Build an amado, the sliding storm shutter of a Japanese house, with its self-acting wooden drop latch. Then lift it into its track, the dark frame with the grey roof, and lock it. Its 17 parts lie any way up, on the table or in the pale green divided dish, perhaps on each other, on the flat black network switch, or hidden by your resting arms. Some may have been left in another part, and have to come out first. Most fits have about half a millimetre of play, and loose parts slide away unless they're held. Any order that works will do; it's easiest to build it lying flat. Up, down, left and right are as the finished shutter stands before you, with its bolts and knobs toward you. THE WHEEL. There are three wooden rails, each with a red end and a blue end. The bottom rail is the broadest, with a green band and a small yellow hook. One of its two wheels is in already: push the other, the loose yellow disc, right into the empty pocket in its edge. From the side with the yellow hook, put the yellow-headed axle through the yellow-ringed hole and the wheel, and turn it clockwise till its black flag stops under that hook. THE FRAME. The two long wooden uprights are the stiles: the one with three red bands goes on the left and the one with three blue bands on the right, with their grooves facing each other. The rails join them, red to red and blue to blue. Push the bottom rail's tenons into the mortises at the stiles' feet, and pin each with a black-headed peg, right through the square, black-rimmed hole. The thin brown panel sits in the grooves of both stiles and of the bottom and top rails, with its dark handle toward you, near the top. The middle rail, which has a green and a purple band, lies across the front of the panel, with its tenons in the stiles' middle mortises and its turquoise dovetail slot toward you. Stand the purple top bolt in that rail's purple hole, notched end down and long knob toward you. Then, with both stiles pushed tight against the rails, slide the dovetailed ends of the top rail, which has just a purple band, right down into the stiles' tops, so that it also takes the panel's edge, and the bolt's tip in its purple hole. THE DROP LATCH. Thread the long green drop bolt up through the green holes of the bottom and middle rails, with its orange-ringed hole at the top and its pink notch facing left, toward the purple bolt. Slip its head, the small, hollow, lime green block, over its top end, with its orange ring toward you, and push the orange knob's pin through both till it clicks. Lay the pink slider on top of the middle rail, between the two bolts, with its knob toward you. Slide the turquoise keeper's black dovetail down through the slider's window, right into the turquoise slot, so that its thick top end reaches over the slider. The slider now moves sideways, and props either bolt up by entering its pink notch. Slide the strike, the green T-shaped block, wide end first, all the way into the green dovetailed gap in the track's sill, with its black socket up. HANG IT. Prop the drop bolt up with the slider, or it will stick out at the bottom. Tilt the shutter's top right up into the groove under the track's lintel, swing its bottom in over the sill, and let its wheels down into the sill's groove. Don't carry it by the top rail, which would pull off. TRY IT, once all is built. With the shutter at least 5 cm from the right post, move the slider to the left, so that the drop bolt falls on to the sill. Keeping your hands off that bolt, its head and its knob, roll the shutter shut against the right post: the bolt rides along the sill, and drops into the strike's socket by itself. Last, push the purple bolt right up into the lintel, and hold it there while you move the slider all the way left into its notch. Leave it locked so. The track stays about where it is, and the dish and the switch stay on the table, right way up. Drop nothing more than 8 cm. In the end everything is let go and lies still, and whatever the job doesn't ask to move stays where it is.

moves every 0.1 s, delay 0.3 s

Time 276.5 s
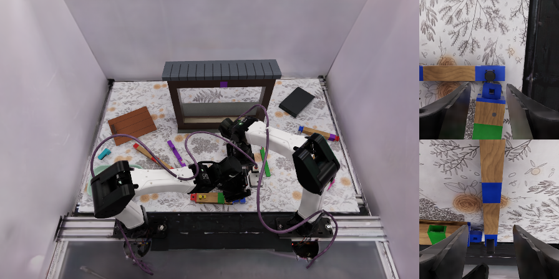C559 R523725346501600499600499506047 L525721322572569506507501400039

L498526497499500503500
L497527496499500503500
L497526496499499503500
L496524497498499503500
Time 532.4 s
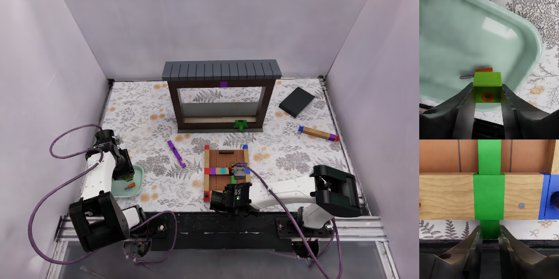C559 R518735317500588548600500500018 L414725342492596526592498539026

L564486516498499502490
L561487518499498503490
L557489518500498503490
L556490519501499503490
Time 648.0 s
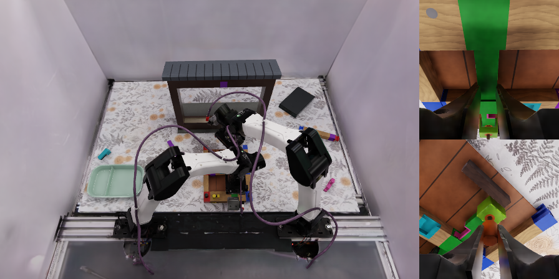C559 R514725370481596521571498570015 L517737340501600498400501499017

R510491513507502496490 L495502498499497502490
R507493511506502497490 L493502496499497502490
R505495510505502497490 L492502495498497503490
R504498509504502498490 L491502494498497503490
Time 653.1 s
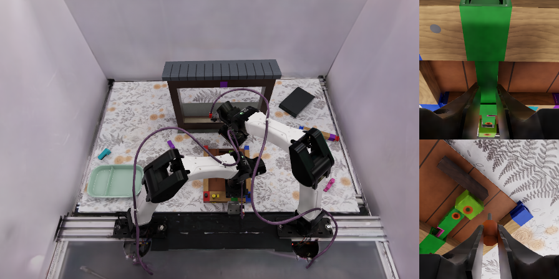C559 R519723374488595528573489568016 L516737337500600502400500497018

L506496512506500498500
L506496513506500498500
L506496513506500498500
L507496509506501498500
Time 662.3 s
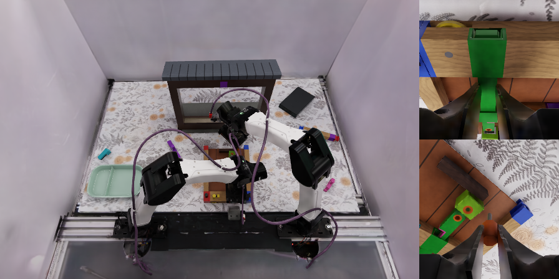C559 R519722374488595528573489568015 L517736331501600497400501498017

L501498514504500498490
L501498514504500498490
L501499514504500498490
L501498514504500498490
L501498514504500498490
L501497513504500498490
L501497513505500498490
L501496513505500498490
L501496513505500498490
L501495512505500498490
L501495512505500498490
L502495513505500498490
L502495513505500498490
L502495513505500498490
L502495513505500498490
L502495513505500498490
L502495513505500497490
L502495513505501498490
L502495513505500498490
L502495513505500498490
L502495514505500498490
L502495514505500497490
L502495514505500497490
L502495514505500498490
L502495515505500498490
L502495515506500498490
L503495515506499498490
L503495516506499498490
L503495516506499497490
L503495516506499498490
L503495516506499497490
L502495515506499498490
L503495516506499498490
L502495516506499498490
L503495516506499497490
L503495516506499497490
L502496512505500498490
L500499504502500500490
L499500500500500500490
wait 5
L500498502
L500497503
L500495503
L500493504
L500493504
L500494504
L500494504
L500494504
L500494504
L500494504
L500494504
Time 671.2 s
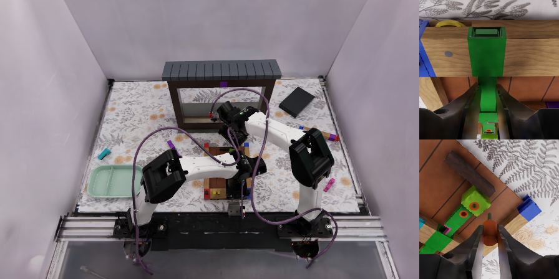C559 R519722374488595528573489568015 L517735334502600496400502498017

L499503500500499500531
L498504498
L498504497
L497504496
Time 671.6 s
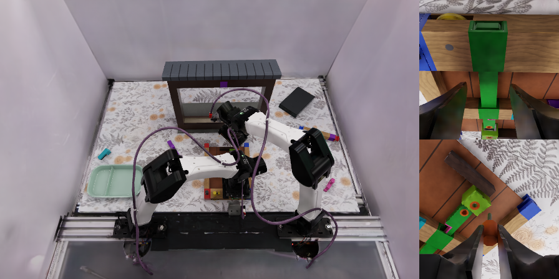C559 R519722374488595528573489568015 L518735335502600497400502498048

L496504496
L497504496
L497504496
L497504496
L497504496
L497503497
L498503497
L499502497
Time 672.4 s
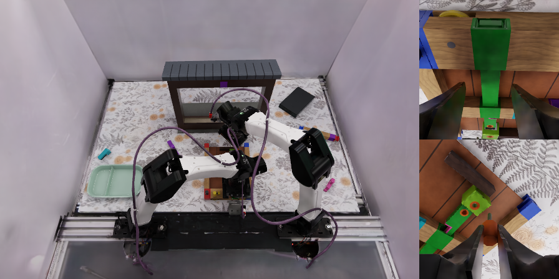C559 R519722374488595528573489568015 L518735336503600498400503498050

L499502498
hold
hold
hold
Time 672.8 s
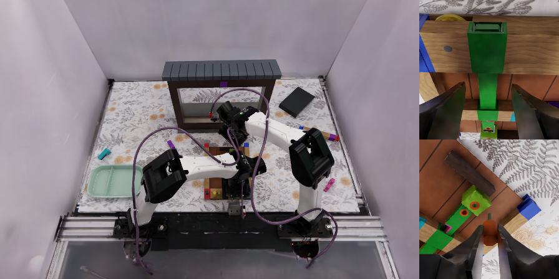C559 R519722374488595528573489568015 L517736335502600497400502497050

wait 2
R501497498497496501490 L499490498
R503493496494492503490 L500481497
R499493489493491503490 L500476488500500500505
R495492484494492503490 L502471480500500499505
R490493479497494503490 L505468471501500497509
R487493478498496503490 L506466468501500496506
R488494479499497503490 L505467475502499495500
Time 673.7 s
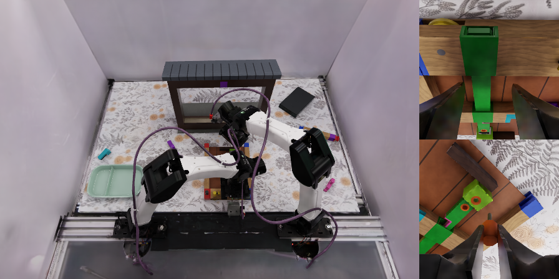C559 R520723373487596524570492571015 L516735333499600495400499497052

R489498478498498502490 L503474485501499496500
R492501479 L501481495501498497500
R492502480 L501484500501498497500
R493500485 L502485501501499497500
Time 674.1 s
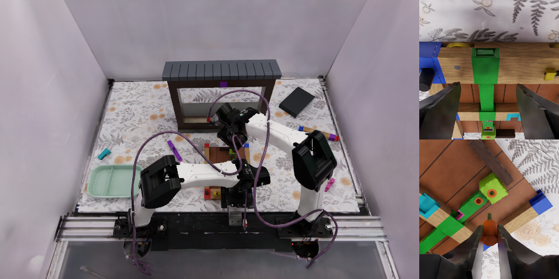C559 R517721368484596523567494574015 L517730324500600496400500498060

R494500488 L502485501501500497500
R494501490 L502485501501500497500
R494503489 L503485501501500497500
R494503490 L504487501501500497500
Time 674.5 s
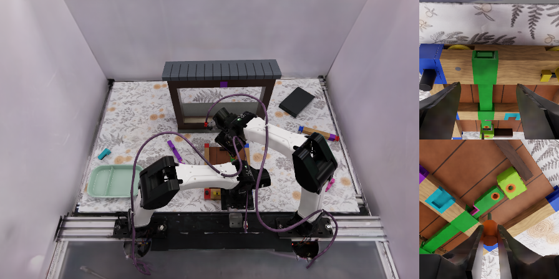C559 R515721364484596521566495575015 L517730323499600495400499497060

R494503492 L504491502
R494504494 L503497501
R494503495
R495502496
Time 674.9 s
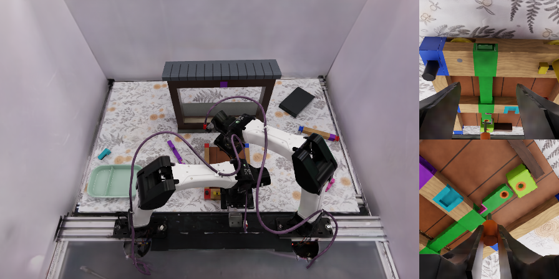C559 R514722361484597520566495575015 L517727323502600496400502497060

R496501498
R497500499
R498500499 L500502501
R498500498
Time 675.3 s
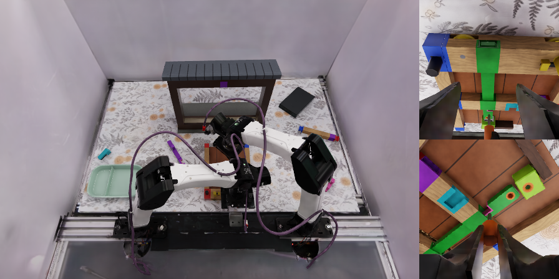C559 R513723360484597520566496575015 L517726324502600496400502497060

R499500498 L500502501
R499499499
hold
hold
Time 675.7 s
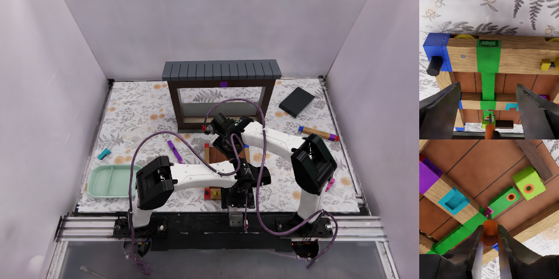C559 R513724360483597520567496574016 L517726324502600496400502497060

hold
hold
hold
hold
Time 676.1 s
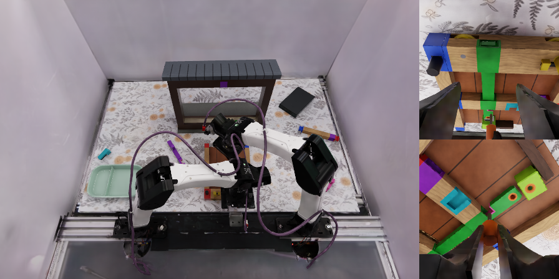C559 R513723360483596521567496574015 L517726324502600496400502497060

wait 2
R500503500
R500505500500501500490
R500508500
R500510499500501501490
R500510500
R499510500
R498506501
R498503501
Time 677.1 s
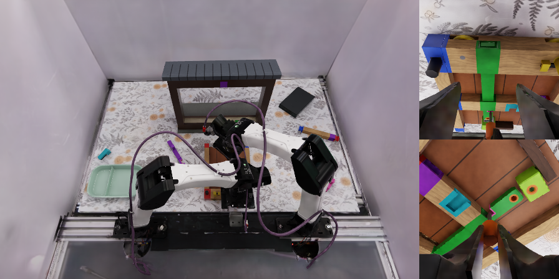C559 R513725360483596521567496574015 L517726324502600496400502497060

R498502501
R499502500
R499502500
R500502500
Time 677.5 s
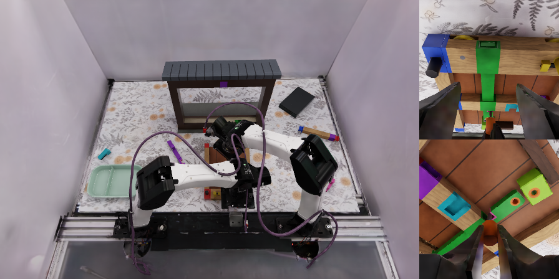C559 R513727360482596521568496574015 L517726324502600496400502497060

R500502500
R500502499
R500502499
R500502499
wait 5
R500501502
R500501505
R501501508499501500490
R501501510
R499501512
R499501514
R499500513
R499499509
R499499507
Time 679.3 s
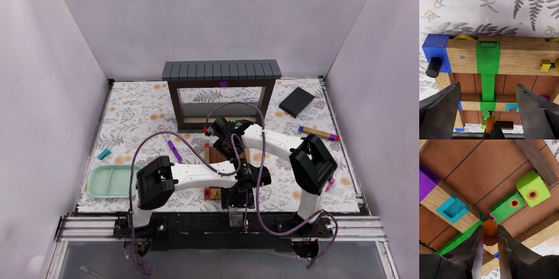C559 R513727361482596521568496573015 L517726324502600496400502497060

R499499506
R499499506
R499499506
R499499506
R500500503
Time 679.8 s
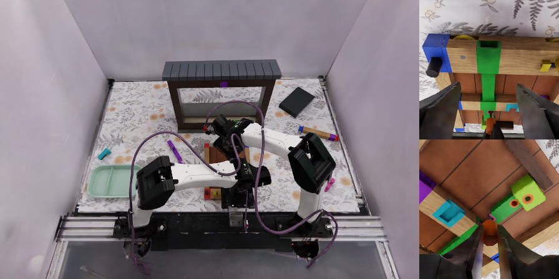C559 R513727362482596522569497572015 L517726324502600496400502497060

hold
R501500498
hold
hold
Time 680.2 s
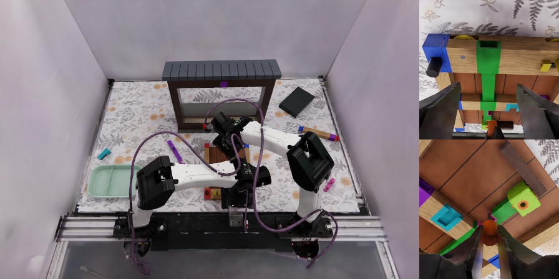C559 R512727364482596522568497573015 L517726324502600496400502497060

hold
hold
hold
R500500503502500500490
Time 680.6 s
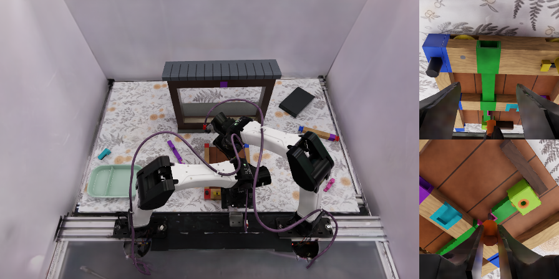C559 R513727364482596521568497573015 L517726324502600496400502497060

R500500505503500499490
R500500507504500498490
R500500509504500498490
R500500509504500498490
R501500508504500498490
R501500507504500498490
R501500507504501498490
R501500506504501498490
R501500506504501498490
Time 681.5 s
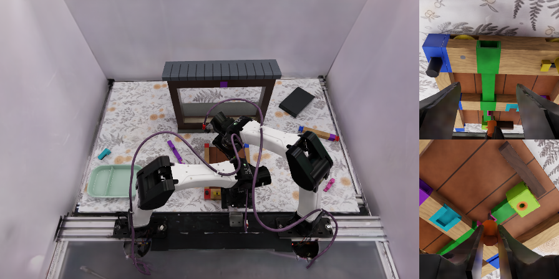C559 R512727364482596521568496574015 L517726324502600496400502497060

R500500505503501499490
R500500505
R499500504
R499499502
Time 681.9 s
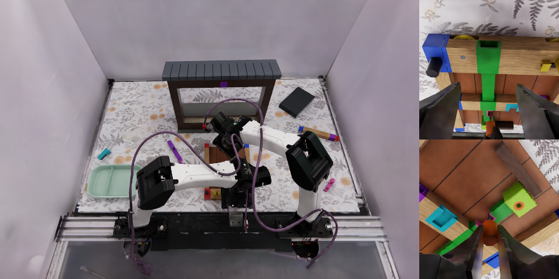C559 R513727365484596523568493573015 L517726324502600496400502497060

R498499501
hold
hold
hold
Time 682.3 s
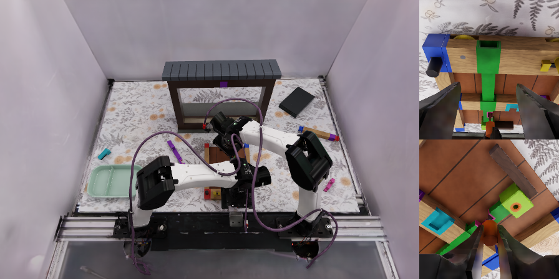C559 R513727366485596525568492573015 L517726324502600496400502497060

R499498498
R500497496
R500491496
R501484496
R502480500
R503477503500501501490
R506481507500502500490
R508487508499502499490
R511492508498503499490
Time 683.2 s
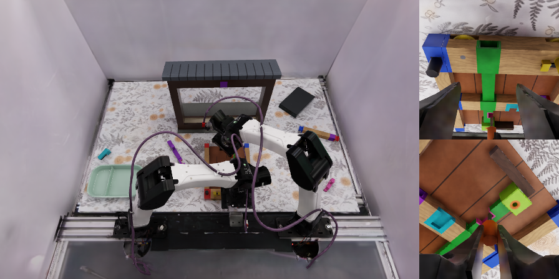C559 R512724367484595526568492573015 L517726324502600496400502497060

R512498508497502498490
R511503505496501497490
R509505503496501497490
R508504501496500497490
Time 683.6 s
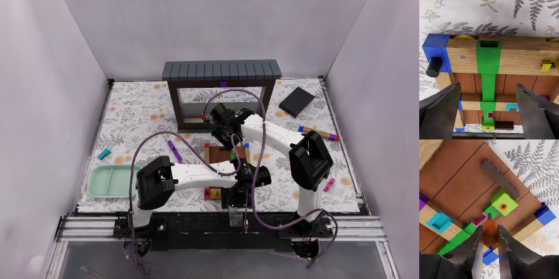C559 R511719371482594529570492571015 L517726324502600496400502497060

R507504501496500498490
R506505502497500498490
R506506501497500498490
R506506498497499498490
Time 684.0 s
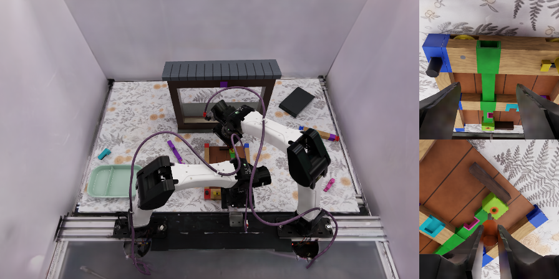C559 R512720374483594528571492570015 L517726324502600496400502497060

R505504497497499499490
R505502497
R505502497
R504502496
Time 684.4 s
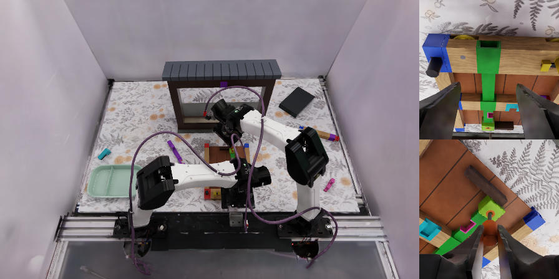C559 R513721375484595528571491570015 L517726324502600496400502497060

R503502496
R502502495
R502502495
R502501496
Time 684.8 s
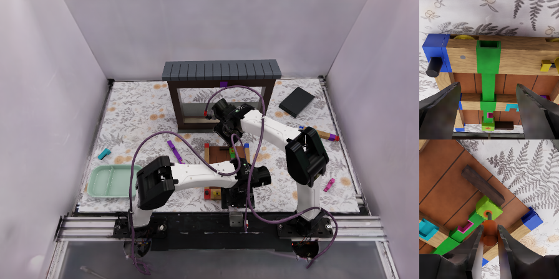C559 R513721376484595528571491570015 L517726324502600496400502497060

R501501497
R501501498
hold
hold
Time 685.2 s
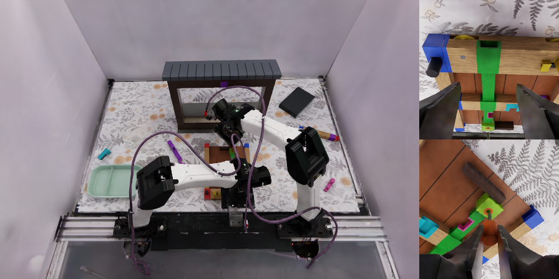C559 R514721375485595526571492570015 L517726324502600496400502497060

hold
R500502500500499499490
R500504500500497499490
R500504500
R500504500
R500504500
R500504500
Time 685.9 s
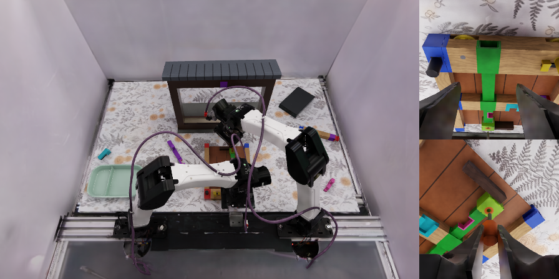C559 R514721375485595526570492571015 L517726324502600496400502497060

R499504500
R499504500
R499503501
R499503501
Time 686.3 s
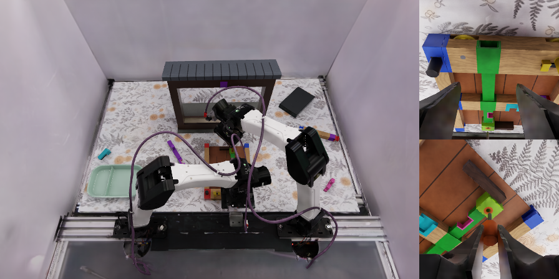C559 R514721375485595526569492572015 L517726324502600496400502497060

R499501501
hold
hold
hold
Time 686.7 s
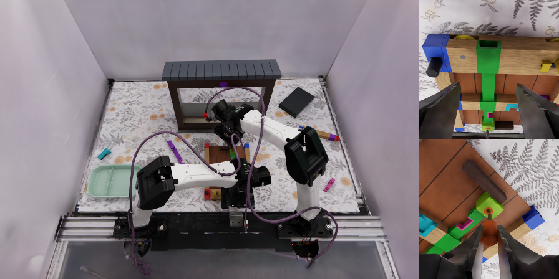C559 R514722375485596525569492572015 L517726324502600496400502497060

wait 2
R500500500498501501490
R500502501496501501490
R500501501496501501490
R500500501497501500490
R499495501
R499493501
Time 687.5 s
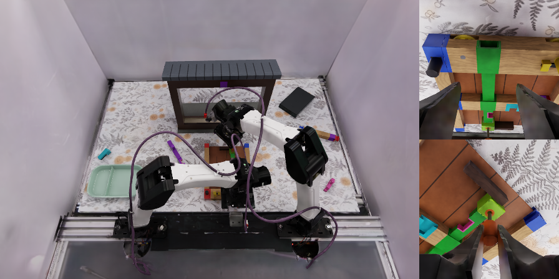C559 R514723375484596524569493572015 L517726324502600496400502497060

R499493501
R499493501
R499494501
R500497500
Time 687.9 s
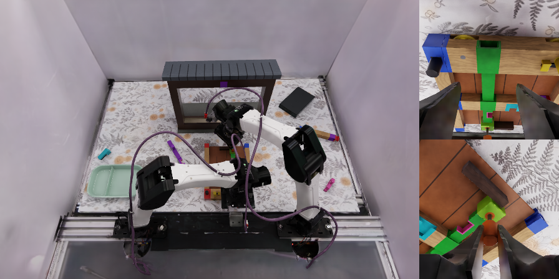C559 R514724375485596522569495572015 L517726324502600496400502497060

hold
hold
hold
hold
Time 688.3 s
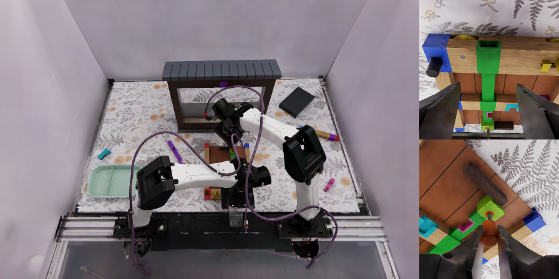C559 R514722375484596522569495572015 L517726324502600496400502497060

hold
R501500500500502501490
R501499500500503501490
R501500500500503501490
R501500500
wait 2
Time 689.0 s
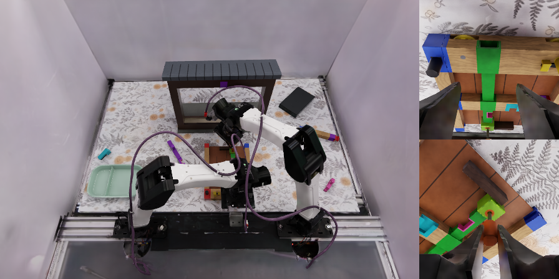C559 R514722375485596522570495571015 L517726324502600496400502497060

R501501500
R501502500
R501502500
hold
